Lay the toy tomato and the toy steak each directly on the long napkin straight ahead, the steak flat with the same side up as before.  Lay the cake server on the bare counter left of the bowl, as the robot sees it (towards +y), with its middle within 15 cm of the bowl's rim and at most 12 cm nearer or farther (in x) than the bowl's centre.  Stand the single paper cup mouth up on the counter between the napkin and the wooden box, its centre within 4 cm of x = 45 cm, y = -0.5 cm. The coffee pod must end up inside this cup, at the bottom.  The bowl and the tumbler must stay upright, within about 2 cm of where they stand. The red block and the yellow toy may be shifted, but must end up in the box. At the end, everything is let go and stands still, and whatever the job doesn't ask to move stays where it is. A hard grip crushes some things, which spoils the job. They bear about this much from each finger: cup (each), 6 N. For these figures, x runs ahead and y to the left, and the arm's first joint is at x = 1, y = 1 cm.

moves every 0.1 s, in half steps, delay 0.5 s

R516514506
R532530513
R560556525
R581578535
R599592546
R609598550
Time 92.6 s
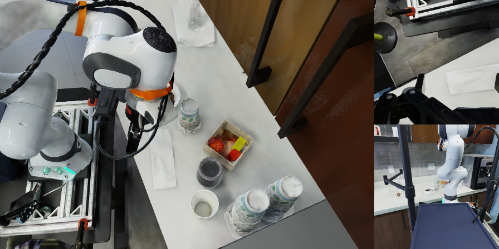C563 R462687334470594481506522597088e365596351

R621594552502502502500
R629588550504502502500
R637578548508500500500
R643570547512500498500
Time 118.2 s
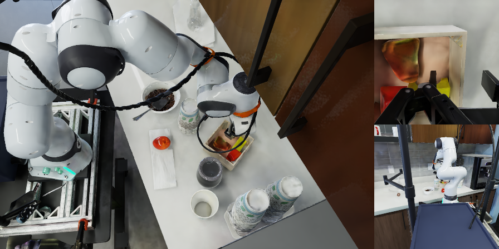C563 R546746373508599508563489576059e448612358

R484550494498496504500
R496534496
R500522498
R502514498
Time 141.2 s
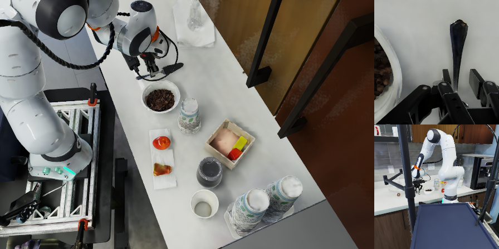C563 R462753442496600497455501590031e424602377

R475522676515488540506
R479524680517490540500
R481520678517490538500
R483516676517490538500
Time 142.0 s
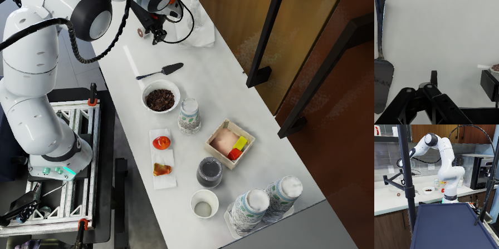C563 R460737477469595499447483583059e434612386

R500506528506498512500
R500502518504498510500
R498500514504498510500
R496500514504498508500
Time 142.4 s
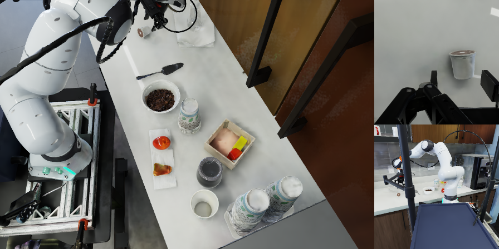C563 R458738496459591503446473580059e441624395

R498504512504500508500
R498506508
R500504504
hold
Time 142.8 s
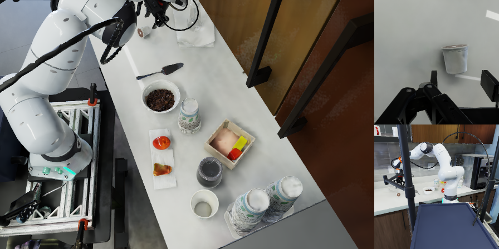C563 R458739499456590503446471579059e443628397

hold
R500496498
R500496496
R500498496
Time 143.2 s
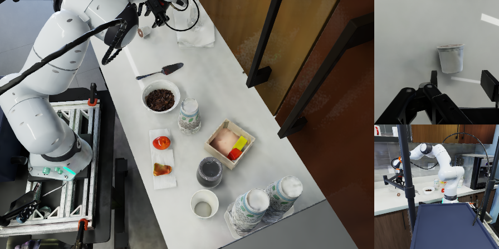C563 R457739501453588505447468579059e443630398

R500498496
R500498496
R500498496
R500498496
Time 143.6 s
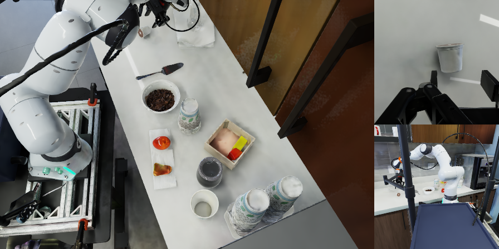C563 R458740501453588505447467579059e444631398

R492514496500498498500
R482532498500494498500
R476546498500494498500
R474558502500494498500
R476564506
R478564510
R482558510502498494500
R486550510502498492500
R490544508502498492500
R492542508502498492500
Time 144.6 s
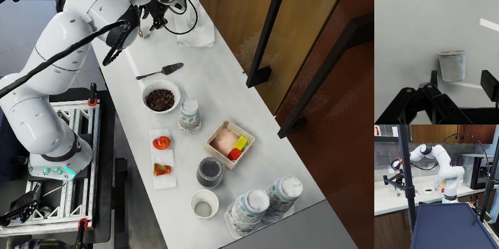C563 R455743500451587503446467578059e444632398

R496534506502498492500
R500526506500498492500
R504520504500498492500
R506516506500498492500
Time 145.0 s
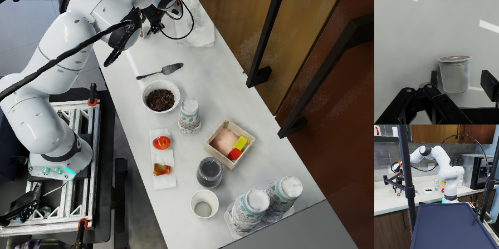C563 R450750501450587503447466578059e445635400

R506516506500498492460
R508514506500498492460
R506514504500500492460
R504512504500500494460
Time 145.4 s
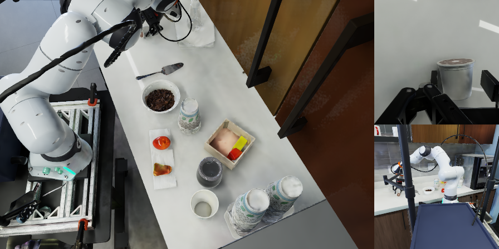C563 R449753501450586503447466577059e445636401

R504508500500500496465
R504508500500502498466
R504492500500502498466
R504474500
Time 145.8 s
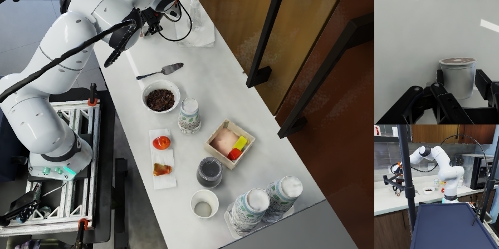C563 R449753501451587503445467577040e444636401

R504462500
R504452498
R502454496
R498460494
